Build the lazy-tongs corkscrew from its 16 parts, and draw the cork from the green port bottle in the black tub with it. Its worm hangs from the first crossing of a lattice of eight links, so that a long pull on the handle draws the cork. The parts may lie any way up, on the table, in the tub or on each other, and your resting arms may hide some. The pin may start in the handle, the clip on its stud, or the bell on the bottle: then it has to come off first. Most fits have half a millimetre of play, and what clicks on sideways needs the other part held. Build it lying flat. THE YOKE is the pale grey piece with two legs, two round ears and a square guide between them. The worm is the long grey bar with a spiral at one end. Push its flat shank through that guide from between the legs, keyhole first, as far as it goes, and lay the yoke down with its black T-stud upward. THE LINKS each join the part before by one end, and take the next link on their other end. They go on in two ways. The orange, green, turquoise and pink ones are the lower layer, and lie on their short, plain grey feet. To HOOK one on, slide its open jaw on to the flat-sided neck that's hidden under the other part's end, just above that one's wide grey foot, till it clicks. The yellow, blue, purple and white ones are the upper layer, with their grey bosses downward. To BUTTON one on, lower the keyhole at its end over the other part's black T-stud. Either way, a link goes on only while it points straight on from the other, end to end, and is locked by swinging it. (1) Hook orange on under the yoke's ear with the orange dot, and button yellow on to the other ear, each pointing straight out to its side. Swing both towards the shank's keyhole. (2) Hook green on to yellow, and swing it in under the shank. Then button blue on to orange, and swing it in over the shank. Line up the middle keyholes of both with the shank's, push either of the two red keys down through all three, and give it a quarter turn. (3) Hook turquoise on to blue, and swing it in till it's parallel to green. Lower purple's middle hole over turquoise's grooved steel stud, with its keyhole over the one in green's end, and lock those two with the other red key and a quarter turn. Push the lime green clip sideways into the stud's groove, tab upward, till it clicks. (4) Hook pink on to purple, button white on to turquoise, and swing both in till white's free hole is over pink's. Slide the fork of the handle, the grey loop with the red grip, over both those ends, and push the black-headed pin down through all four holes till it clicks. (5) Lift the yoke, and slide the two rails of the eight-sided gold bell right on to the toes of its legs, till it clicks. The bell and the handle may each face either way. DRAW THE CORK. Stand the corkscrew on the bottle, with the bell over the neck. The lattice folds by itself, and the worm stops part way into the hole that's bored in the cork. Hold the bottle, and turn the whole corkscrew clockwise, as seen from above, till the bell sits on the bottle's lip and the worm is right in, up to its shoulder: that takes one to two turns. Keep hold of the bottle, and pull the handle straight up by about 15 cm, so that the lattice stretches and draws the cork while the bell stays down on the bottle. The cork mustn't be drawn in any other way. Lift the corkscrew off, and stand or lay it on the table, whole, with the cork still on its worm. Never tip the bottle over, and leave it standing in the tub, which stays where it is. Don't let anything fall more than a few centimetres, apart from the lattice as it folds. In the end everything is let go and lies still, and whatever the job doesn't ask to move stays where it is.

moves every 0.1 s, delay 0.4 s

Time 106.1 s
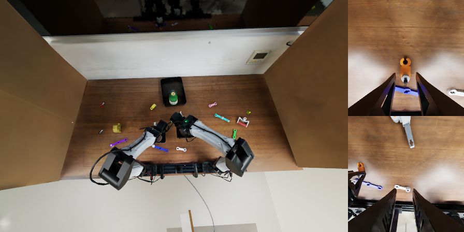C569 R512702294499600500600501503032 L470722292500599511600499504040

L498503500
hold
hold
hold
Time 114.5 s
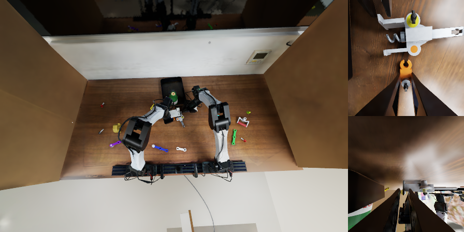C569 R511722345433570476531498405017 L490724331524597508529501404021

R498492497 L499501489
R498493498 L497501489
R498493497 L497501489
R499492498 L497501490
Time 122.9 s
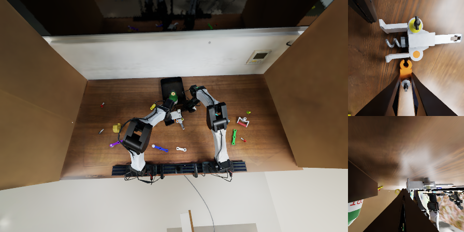C569 R509720342437571470542499409000 L491725327522597508531501405021

R500500501501499500530
R500500501501499500530
R506495503501500500518
R511490506
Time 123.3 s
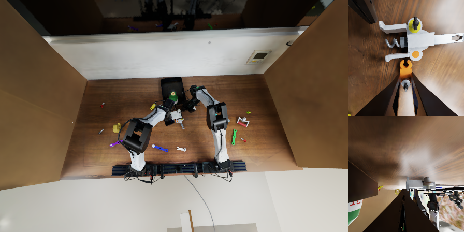C569 R509720342437571469542499409000 L491725327522597508531501405021

R514486509
R516482513
R516481516504500500500
R516482515504500500500
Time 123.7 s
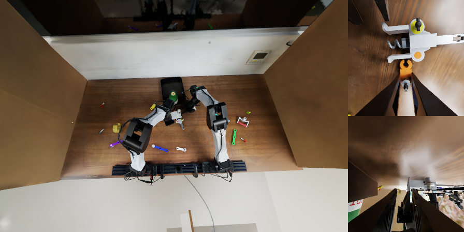C569 R509720342437571469543498410030 L491725327522597508531501405021

R511489511504499500500
R508494509504499500500
R505497507503499499500
R504497506503499499500
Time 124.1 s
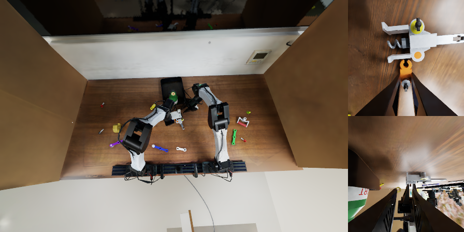C569 R513715343436570468542497409030 L491725327522597508531501405021

R504497506503499499500
R504496506503499499500
R504497505
R504499504
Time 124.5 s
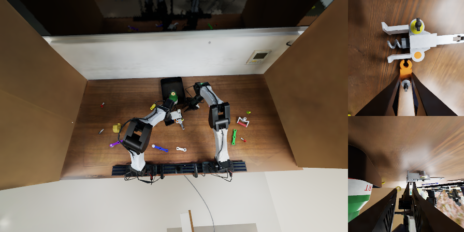C569 R514714344436570469542498409030 L491725327522597508531501405021

R503501502
R502501501
hold
hold
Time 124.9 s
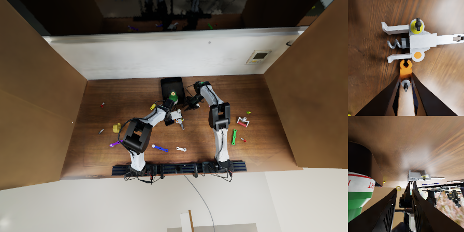C569 R515712346436571470543500410030 L491725327522597508531501405021

hold
R498503491500503500500
R496506484500506500500
R497503481498506500500
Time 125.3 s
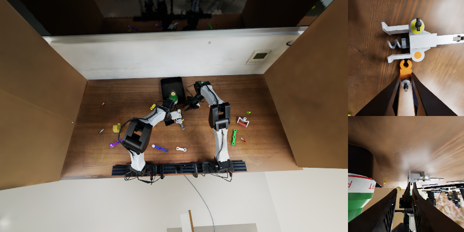C569 R515713346437571470543500410030 L491725327522597508531501405021

R493493486498505501500
R489488493501503501500
R487490494
R486492492
R486492492
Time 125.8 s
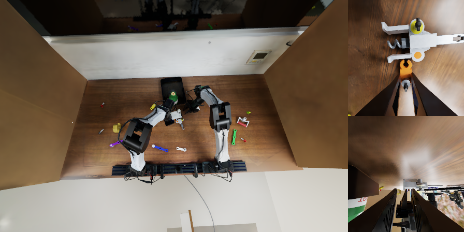C569 R516719342437572470540498408030 L491725327522597508531501405021

R487492492
R488492492
R488491493
R489490493
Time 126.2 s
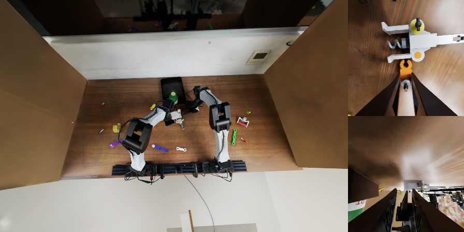C569 R514721342437572472539498408030 L491725327522597508531501405021

R490489494
R491489493
R491489493
R492489493
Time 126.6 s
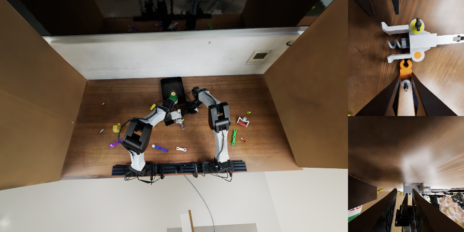C569 R513723341437572472539498408030 L491725327522597508531501405021

R492488493
R492488493
R493489495
R495490499
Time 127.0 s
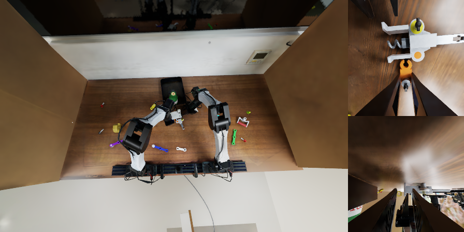C569 R512723341437572472538498408030 L491725327522597508531501405021

R498493501
R500497501
hold
hold
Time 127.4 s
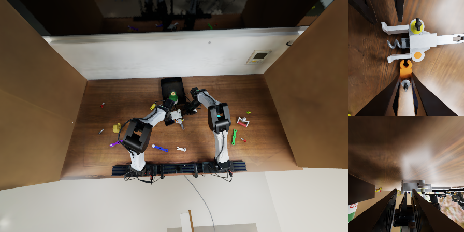C569 R510721339436572472539498408030 L491725327522597508531501405021

hold
R501501500500500500471
R501501500500500500471
R501501500500500500491
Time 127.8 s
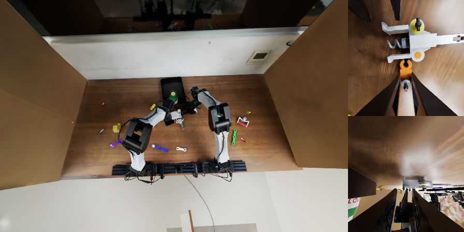C569 R510720340435571473538499408030 L491725327522597508531501405021

hold
hold
hold
R501501500500500500537
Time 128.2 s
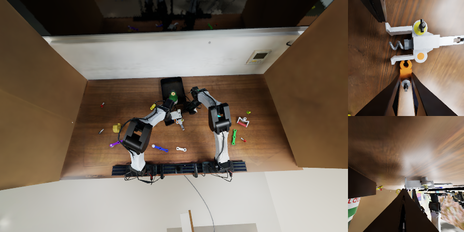C569 R510720340435571473538499408000 L491725327522597508531501405021

R501501500500500500537
R506496503500500500521
R511491505
R513486508
R515482513503500501500
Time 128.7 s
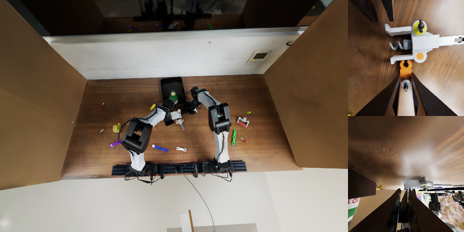C569 R510720339435571473538499408026 L491725327522597508531501405021

R514481515505500501500
R513482513505499501500
R508485511505498501500
R504488510505498501500
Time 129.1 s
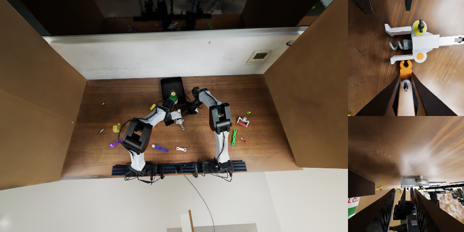C569 R513718339436571471537495407037 L491725327522597508531501405021

R502492508504498500500
R501493507504499500500
R501494507504499500500
R501495507503499500500
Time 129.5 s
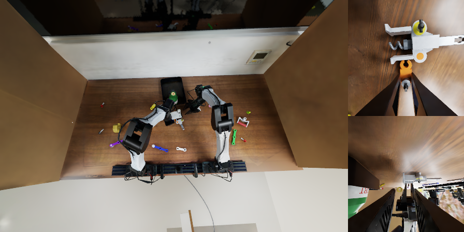C569 R516715341435570472537496407037 L491725327522597508531501405021

R501495506503499500500
R502498504
R502501500
R502501500
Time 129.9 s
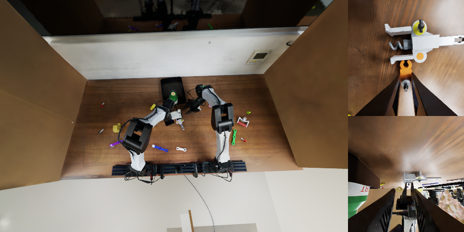C569 R516714341435570472537498407037 L491725327522597508531501405021

hold
hold
hold
hold
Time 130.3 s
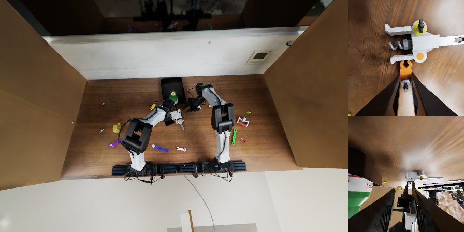C569 R516712343434571473538500407037 L491725327522597508531501405021

hold
hold
hold
hold
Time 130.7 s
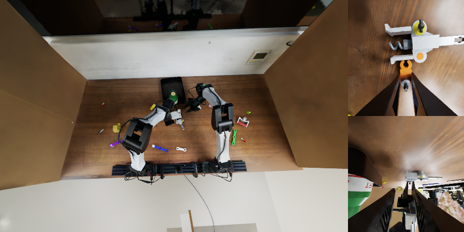C569 R517712343435571473538500408037 L491725327522597508531501405021

R498503496502500496537 L496499501500500501490
R495504492503500492537 L493499503500500503490
R495505484505500485517 L491498505499501505490
R493504477506501480500 L490497508499502507490
R492504475506501478500 L489498511500502508490
R495505476505503478500 L487498513501503508490
R500508481504504481500 L487499514502503507490
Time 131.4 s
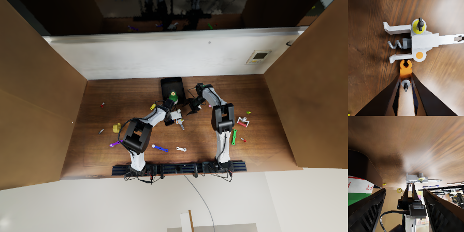C569 R517714343438575476538502408073 L491725327520598506531500405021

R503509484503504483500 L487500514502502506490
R504508489501504488500 L489500513503502505490
R503506492501503492500 L490500512503501505490
R502504494500503496500 L491500510503501504490
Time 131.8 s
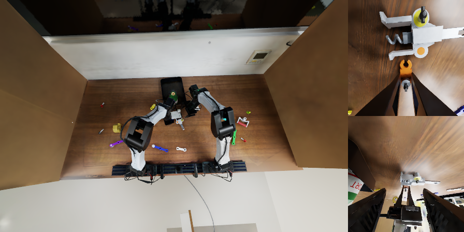C569 R513713337454587482541503409073 L489725327514599501529497404021

R501503493500502497500 L491500510503500503490
R499502493 L492500509503500503518
R499501493 L492500509502500503518
R498500495 L493500508502500502515
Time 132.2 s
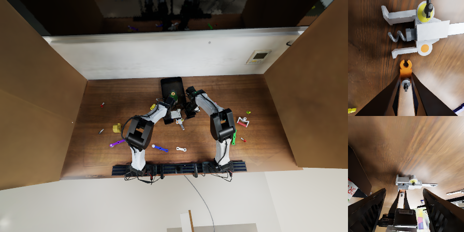C569 R514715335462591484539500408073 L488725328511599500528497404021

R499500497 L501494506
L504494504
L506494503502501498500
L505493502503501494500
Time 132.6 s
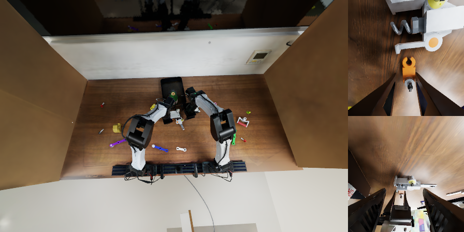C569 R514715334464592485538500408073 L485726329507600501528499404038

L503493500503501491500
L499492497503501485500
L495491491503501482500
L496489489504501479500
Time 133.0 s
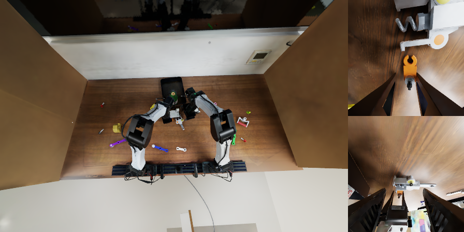C569 R514715333464592485538499407073 L484726330506600503528501404038

L498488487503502478500
L500488486503503478500
L501488486503504477500
L504489486502504483500
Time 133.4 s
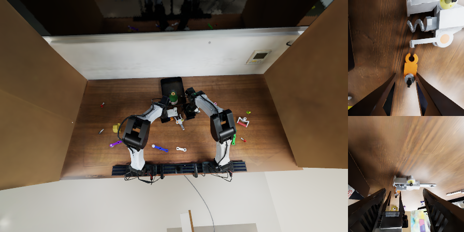C569 R514715333464592485538499407073 L483726333518598509529503404038

L505489486502504483500
L505489487503504482500
L502489487502503483500
L503490487502503484500
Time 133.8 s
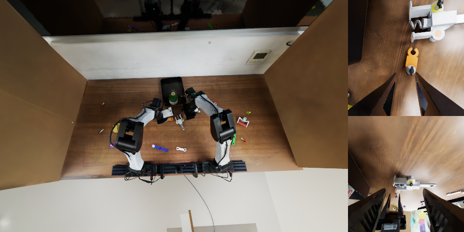C569 R514715333464592485538499407073 L480724332536592514530503405038

L506490489501503488500
L507491489500502491500
L506492490500502494500
L505493490500501495500
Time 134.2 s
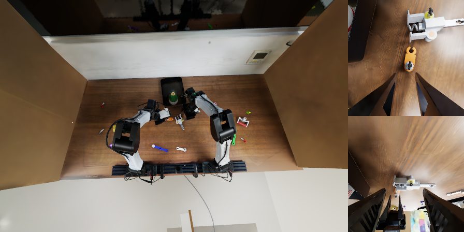C569 R514715333464592485538499407073 L479723332549586517529502404038

L504493490500501496500
L504493491500501496500
L503494494500501497500
L502497496
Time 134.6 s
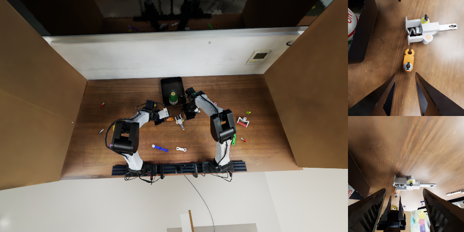C569 R514715333464592485538499407073 L480722331554583516528501404038

L501500497
L500500498
hold
hold
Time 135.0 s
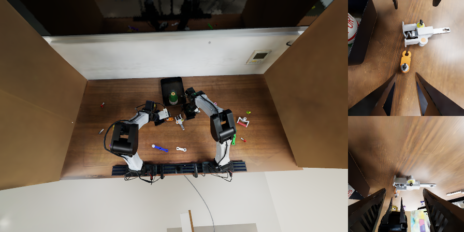C569 R514715333464592485538499407073 L480721330556581516527501404038

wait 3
R498505500 L501502502500504500500
R496510499 L503503504500508500500
R494516498 L504503507500511500500
R494519496 L506503513502511499500
R496518495 L505504512502509499500
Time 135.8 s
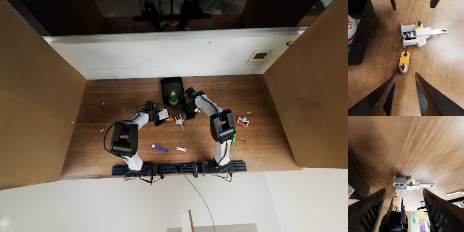C569 R514715333464592485538500407073 L481720329557581516527500404038

R498518495496501499500 L506507509501506499500
R500518495496501499500 L507509508500504499500
R500518496496501499500 L508511507
R500518495495501498500 L509510507
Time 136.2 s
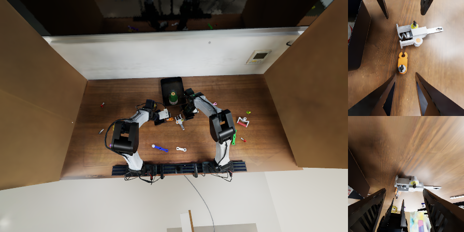C569 R512717334463592488539503408073 L481720329558581510518500402038

R500518495495501498500 L509510508
R500519496495502498500 L509510508
R501519496495502498500 L509510506
R501519495495502498500 L509509505
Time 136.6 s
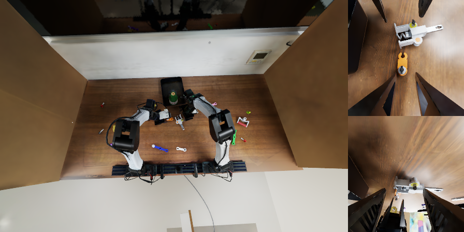C569 R511718334463592488540504408073 L482722329559581508515499401038

R502519494494501498500 L508508505
R502518494494501498500 L507508505
R502517495495501498500 L507508504
R502517495495501498500 L507507505
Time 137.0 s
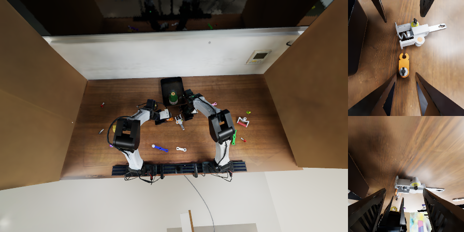C569 R511719334463592489539505408073 L482723330559580509515501401038

R502514496495501498500 L507507505
R501508497497501499500 L506507505
R500503499 L505505504
L503501504
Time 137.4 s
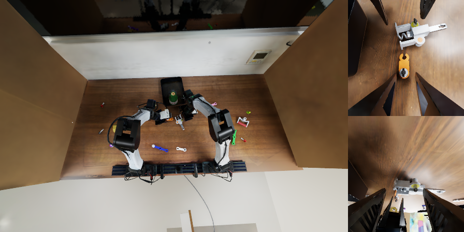C569 R511720333463592488539503408073 L483723330559580509514501401038

L502499503
hold
hold
R500499500500500500460 L500501500500500500462
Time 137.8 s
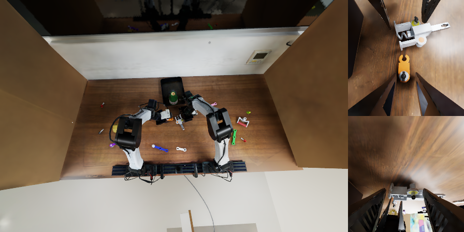C569 R511723332464592485539500408073 L484725331559580508514499401038

R500499500500500500460 L500500500500500500462
R500499500500500500460 L500500500500500500479
R500499500500500500460 L500500500500500500479
R500499501500500500460 L500500500500500500479
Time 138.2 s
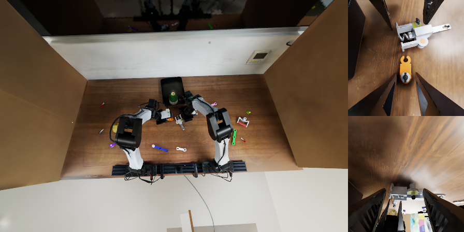C569 R511723332464592485538500408065 L484725331559580508514500401030

hold
hold
R499499502
hold
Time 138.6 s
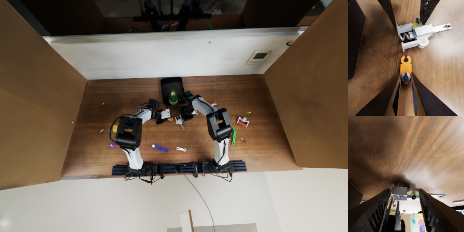C569 R511723333464592485538500408057 L484725331559580508514500401021

R499499502
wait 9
R500500503500502500490 L499500499501496496490
R501500508500504500490 L498500499502492492490
R500500510500505500490 L497502491500489489490
R500500511500505500490 L497502483498488488490
R501500511500505500490 L498500485496491491490
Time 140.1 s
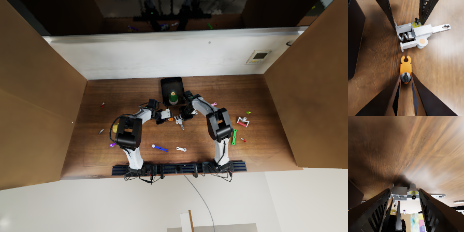C569 R511723333464592485538500408057 L485725332559580509514501401021

R501499512500506500490 L500500485494495495490
R502500508500505500490 L499500488495497498490
R503500508500505500490 L499500490497498500490
R503500509500505500490 L499500491
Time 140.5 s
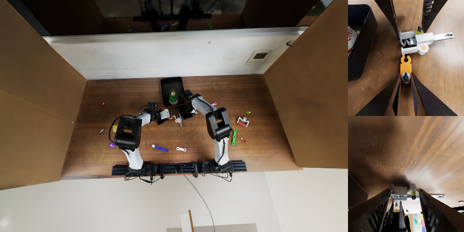C569 R510723336463592487535501406057 L486725334567572520523506403021

R502500509500504500490 L499500492
R502500510500504500490 L499500493
R503500510500505500490 L500500493
R503500508500504500490 L500500493
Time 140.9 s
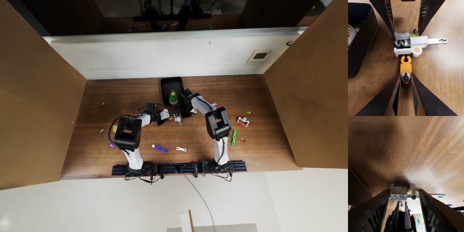C569 R509723338463592488532500405057 L486725333568571519526501403021

R504501506500503500490 L499500493
R505500505 L498501493
R505500504 L498501493
R505500504 L498501493
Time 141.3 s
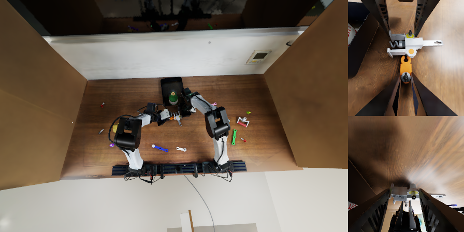C569 R508723340462592489529501404057 L487725333568570519527501404021

R505500504 L498500494
R504500504 L498500495
R502500502 L498500497
L498500498
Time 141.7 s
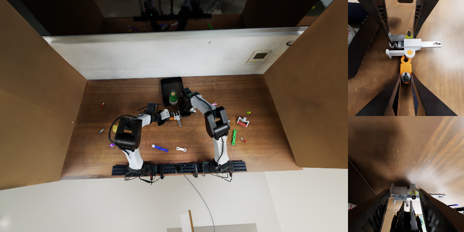C569 R508723340462592490528501404057 L487725332568570519527501404021

hold
hold
hold
hold
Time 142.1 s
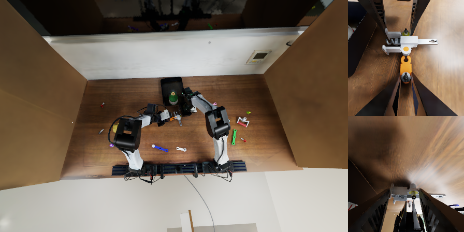C569 R509723341462592490527501404057 L487725331568571519527500404021

L500500500501500500490
L501500501502500501490
L502500501
L503500502
L505500502
L506500503
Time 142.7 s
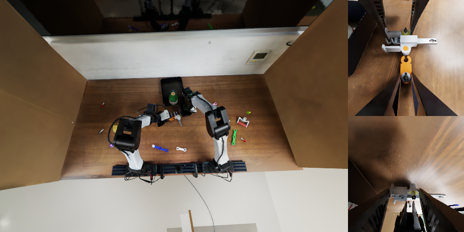C569 R509723341462592490527501404057 L486725331568571519527501404021

L507500503
L507500503
L506500504
L506500504
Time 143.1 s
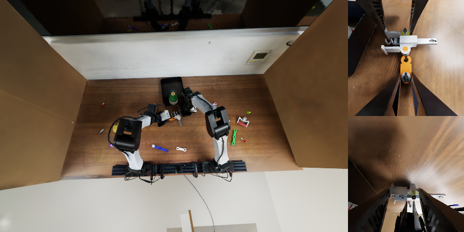C569 R509723341462592490527501404057 L487725331567572520527502404021

L507500505
L509500505
L510500506
L511500506
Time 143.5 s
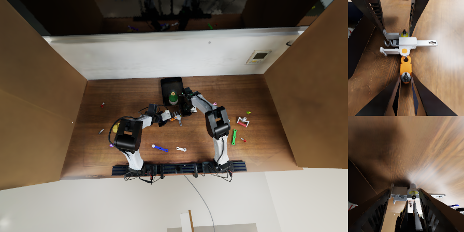C569 R509723341463592490527501404057 L488725331567572520527502404021

L512500506
L513500507
R498499499 L512500506
R498499499 L511500506
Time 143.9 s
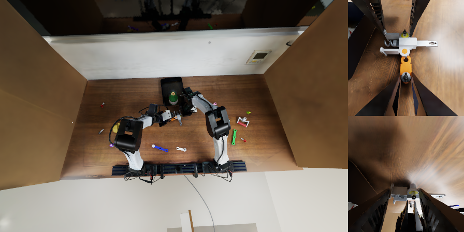C569 R510723342463592490526500403057 L489725331566572521528502404021

R497499499 L511500506501502498490
R497499499 L510500506501502498490
R497499499 L510500506501502498490
R497500499 L508500505501502498490
